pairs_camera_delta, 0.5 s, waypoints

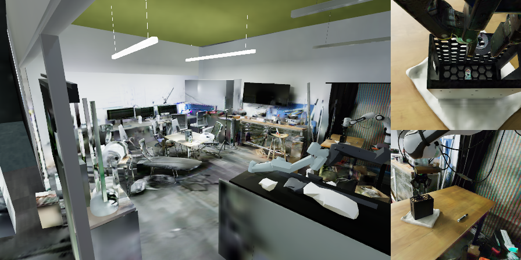R 3072 84 3894, 0 97 24, 82 -14 56, 24. Camera 1231, 0 -97 -25

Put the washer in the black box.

position x=+0 y=+41 z=+10 rotation rx=+0.0 ry=-0.2 rz=+0.0 grip=+1
